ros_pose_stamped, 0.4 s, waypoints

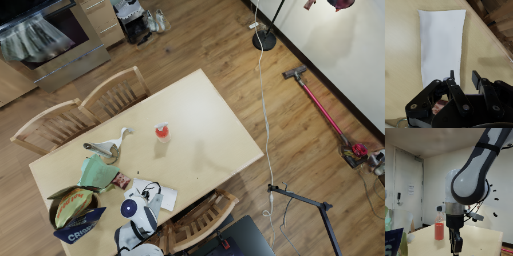R 547 141 127, 0 -1 -100, -68 73 -1, 40. Camera 444 -93 1406, 24 -16 -96, -55 -83 0
pose: {position: {x: 0.5472, y: 0.1414, z: 0.1275}, orientation: {x: -0.365, y: 0.931, z: -0.004, w: 0.000}}
gripper: {position: 0.0400}

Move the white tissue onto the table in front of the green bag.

pose: {position: {x: 0.5456, y: 0.1404, z: 0.1295}, orientation: {x: -0.365, y: 0.931, z: -0.003, w: -0.001}}
gripper: {position: 0.0403}
